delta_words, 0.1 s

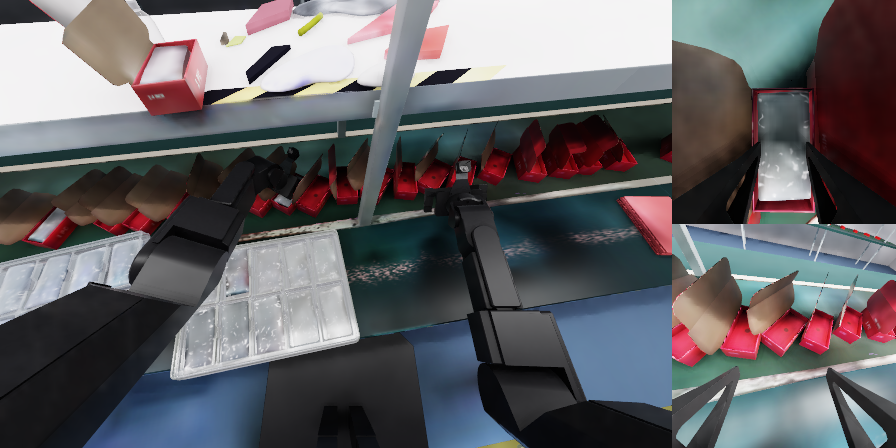R 312 503 394, 13 51 85, 98 -18 -5, 99. L -150 591 471, 22 91 36, 85 0 -53, 51. Base. Camera 639, 0 87 50, 100 0 0

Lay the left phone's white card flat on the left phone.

L down 1 near 1 tipaway 0 close 1
